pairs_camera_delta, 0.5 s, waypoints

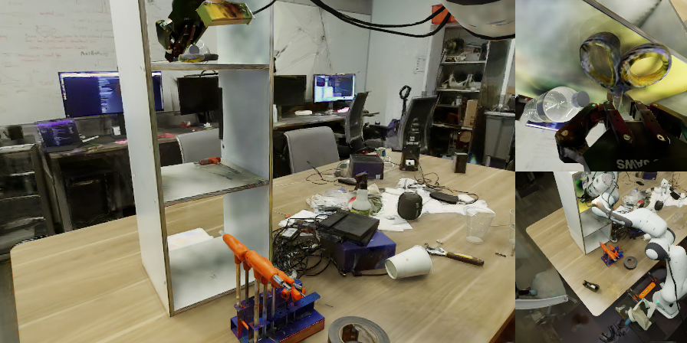R -195 -273 768, -44 60 67, -57 40 -72, 20. Camera 596, -1 -96 -29

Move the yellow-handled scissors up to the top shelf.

position x=-2 y=-3 z=+6 rotation rx=+0.8 ry=+1.8 rz=+0.2 grip=+17
